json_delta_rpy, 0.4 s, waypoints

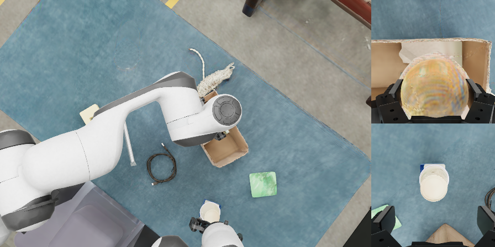R 365 -302 290, -1 0 -100, -35 94 0, 85. L 597 -91 213, -4 6 -100, 34 94 4, 61. Camera 489 -91 1307, 5 4 -100, 64 -77 0

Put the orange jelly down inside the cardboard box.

{"left": {"position": {"x": -1.9, "y": 4.7, "z": -82.9}, "rotation": {"roll": 8.2, "pitch": -3.7, "yaw": -0.1}, "grip": 0.25}}
